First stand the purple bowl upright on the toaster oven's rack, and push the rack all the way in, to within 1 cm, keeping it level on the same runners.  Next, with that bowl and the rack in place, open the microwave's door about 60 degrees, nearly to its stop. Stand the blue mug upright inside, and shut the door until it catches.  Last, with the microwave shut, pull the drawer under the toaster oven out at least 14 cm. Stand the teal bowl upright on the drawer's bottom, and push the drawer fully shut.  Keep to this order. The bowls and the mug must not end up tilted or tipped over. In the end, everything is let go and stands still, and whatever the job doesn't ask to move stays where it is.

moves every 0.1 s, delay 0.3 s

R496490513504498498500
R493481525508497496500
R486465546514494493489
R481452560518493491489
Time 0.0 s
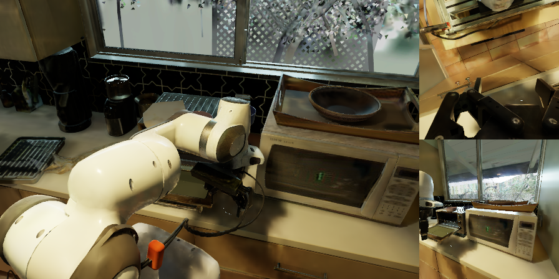C533 R514668406496599489420504560089e453587312

R476442568522493489483
R474437571524493488492
R471435569527494488484
R470434567529495488490
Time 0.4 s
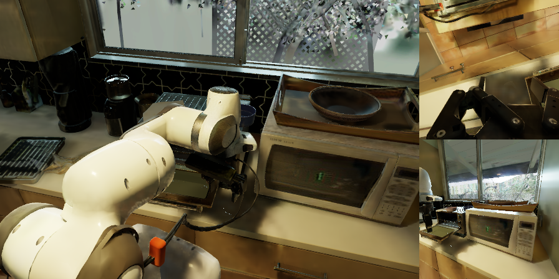C533 R511660418504600501416502555077e454588310

R468433563531496488482
R466432560532496488490
R465432554534497489481
R464433549534498490490
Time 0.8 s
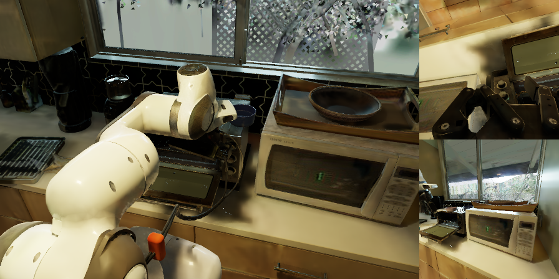C533 R503642439516595528413500549059e455590307

R470445537529499492486
R475458526524500494495
R485477514515500496500
R493489506509501498500
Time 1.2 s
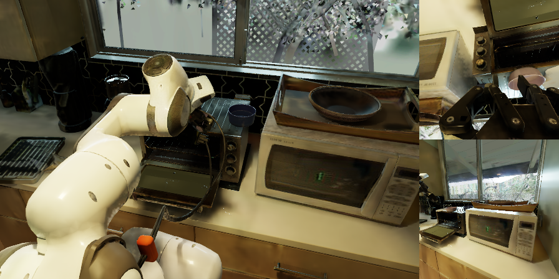C533 R493622456525577558410495544038e453594303

R498496501505501500500
R500498500503501501500
R501498499
R501498499
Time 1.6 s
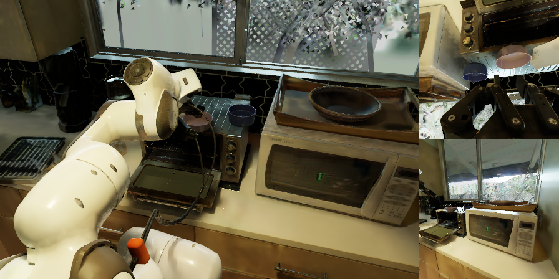C533 R488614461527567569410493543033e451596302

R501498499
R501499499
hold
hold
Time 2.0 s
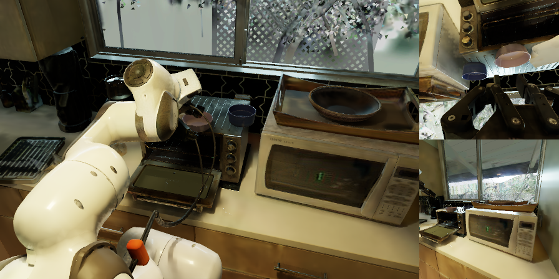C533 R488614462527566570410491543033e451596301

hold
hold
hold
hold
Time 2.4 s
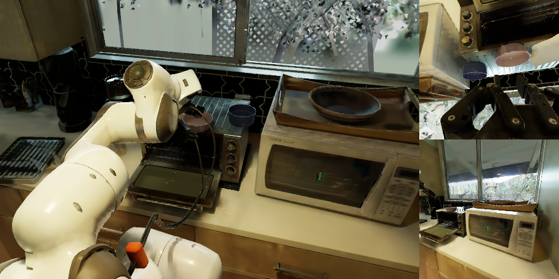C533 R488614461527565571410491543033e451597301

hold
hold
hold
R506508511503502500500
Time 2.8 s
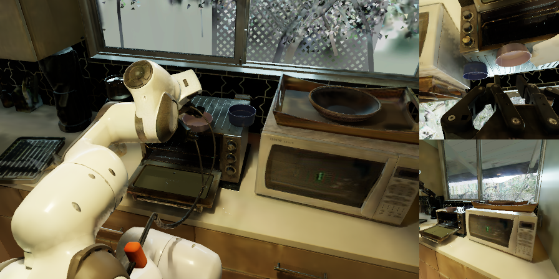C533 R488614461528565571410491543033e450597301

R512516522506504501500
R520530538509507502500
R526541550510509503500
R529547557511509504500
R529549560510509505500
R522547554508506505500
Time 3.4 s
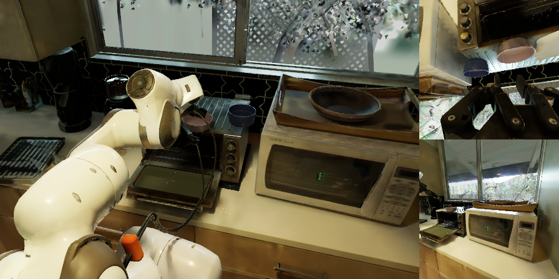C533 R491617467531560574412487546033e448594306

R515544548506504505500
R507537539503502504500
R502531532501500503500
R498518523
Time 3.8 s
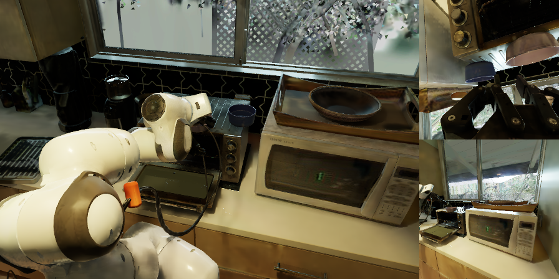C533 R500630481537552577417480553033e445584325

R496507517
R495500512
R494497509
R494497508
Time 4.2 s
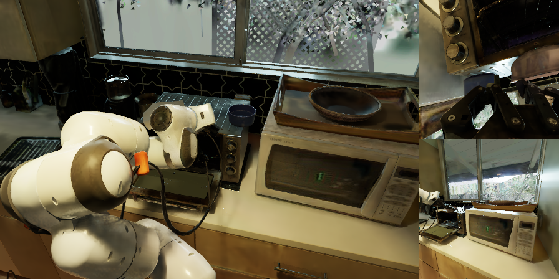C533 R503640488537551577419478554033e445579339

R495498506
R497500504
R498502502
R499502501
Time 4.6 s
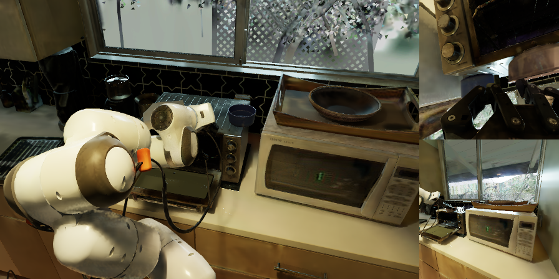C533 R502640490536551578419477553033e446578340

hold
hold
hold
hold
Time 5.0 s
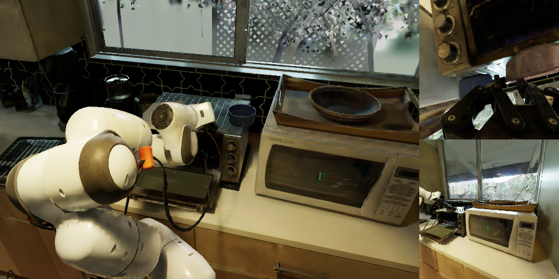C533 R501640491536551578419476553033e447578341

R500500499500500500466
R500500499500500500466
R500500499500500500469
R500500499500500500479
R500500499500500500489
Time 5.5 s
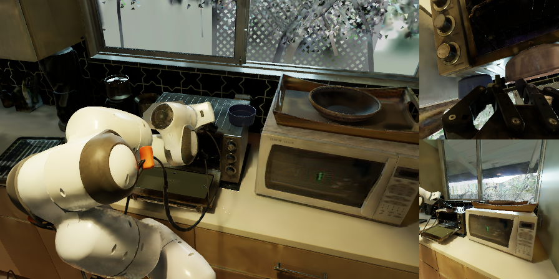C533 R501640491535552578418477553026e447578341

R500500499500500500495
hold
hold
hold
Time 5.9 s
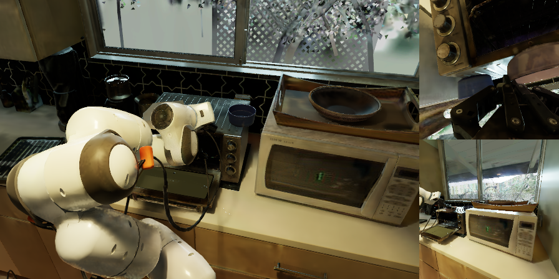C533 R501640491535552578418477553004e447578341

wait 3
R502486492
R503473485
R491472461499501500496
R478476440498501500496
R463491424499502499496
R456504414500504498496
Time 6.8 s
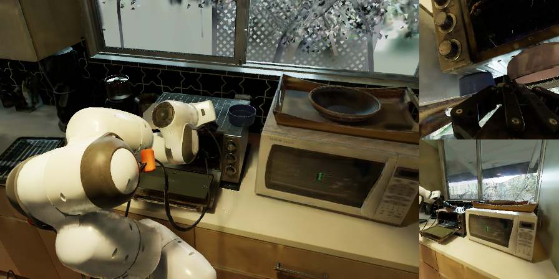C533 R502637489535552578419475553004e447579337

R456532431503507497496
R460553453506509495496
R468569478508511493496
R476574497508511493496
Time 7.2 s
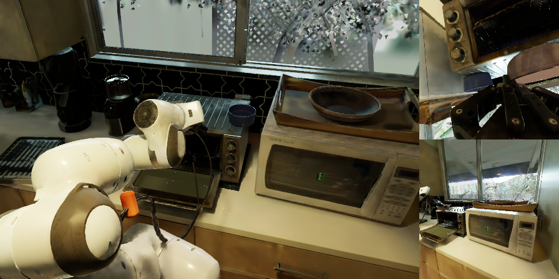C533 R490634474534554577419476553004e443589316

R492555513507508494496
R504537525505506496496
R509518523503504499496
R506509518
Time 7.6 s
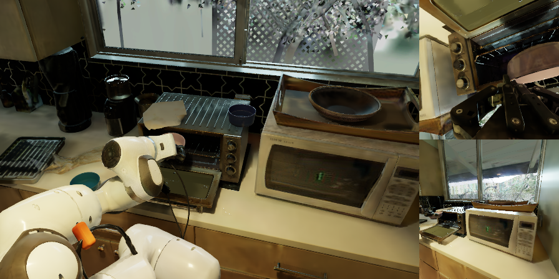C533 R476654465543548576422477558004e432604307

R500504513
R496503509
R496502506
R497502506
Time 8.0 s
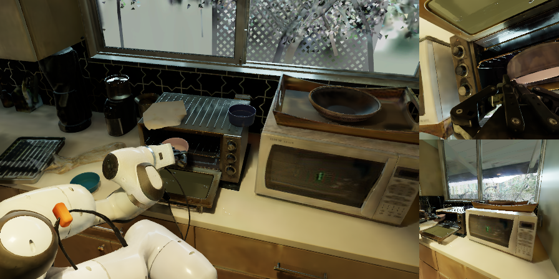C533 R479660470549544575424478562004e422606317

R499502505
R500501504
R501500503
hold
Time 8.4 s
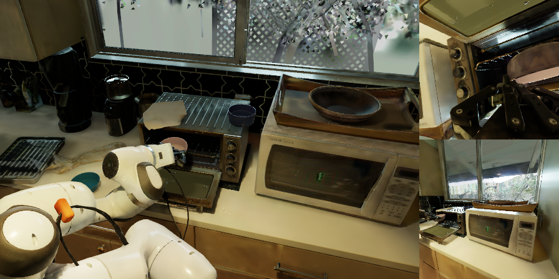C533 R478660471547545576424476561004e422605318

hold
hold
hold
hold
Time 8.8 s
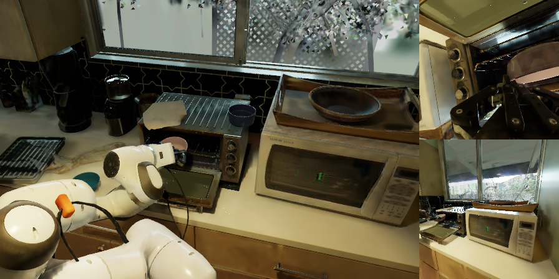C533 R478661472547545576425476561004e421604320

R503502511
R506503523500500499496
R510505536499500498496
R512507546
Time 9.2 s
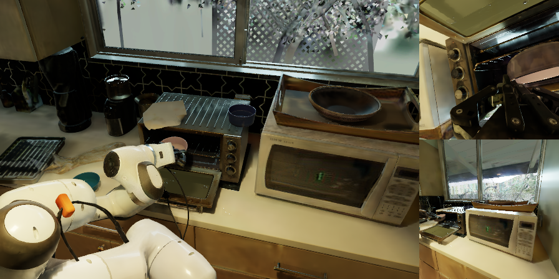C533 R478661472547545576424477561004e421604322

R512509550497500499496
R510510551497499499496
R507511544
R504512536
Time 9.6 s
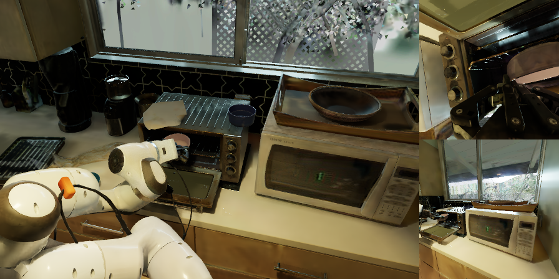C533 R481661480548543576424478561004e417602333

R500510523
R497507512
R495504505
R495503502
